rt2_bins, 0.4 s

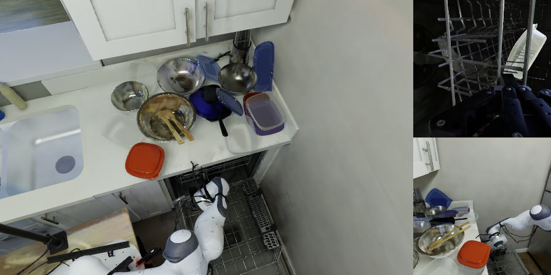R 548 415 -255, 7 87 -48, 6 48 88, 0. Camera 360 -75 1187, 19 42 -89, 92 -38 1

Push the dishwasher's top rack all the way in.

0 129 137 128 128 128 128 254
